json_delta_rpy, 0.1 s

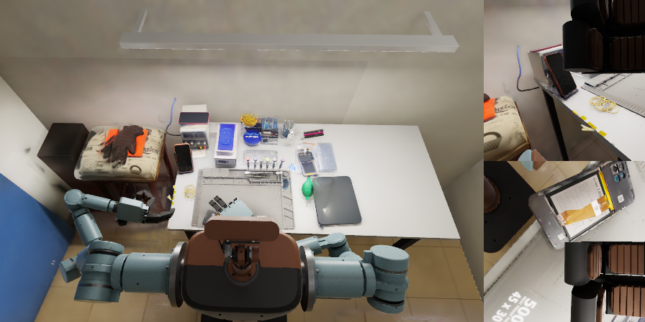R 297 75 47, -4 -2 -100, -96 -26 4, 145, tips -79 -42 124, -125 -203 92, -100 -217 86, -14 -81 61, 5 -92 53. L 352 411 125, 92 -2 -39, -1 -100 2, 147, tips -81 47 121, -118 210 87, -92 222 82, -12 82 61, 8 92 53. Camera -177 -11 1271, 54 2 -84, 3 -100 -1

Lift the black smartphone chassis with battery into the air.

{"right": {"position": {"x": 0.6, "y": -0.6, "z": -3.4}, "grip": 0.93, "thumb": {"thumb_x": 0.3, "thumb_y": -1.9, "thumb_z": -0.4}, "index": {"index_x": 3.3, "index_y": 4.7, "index_z": 5.0}, "middle": {"middle_x": 3.2, "middle_y": 4.9, "middle_z": 5.3}}}
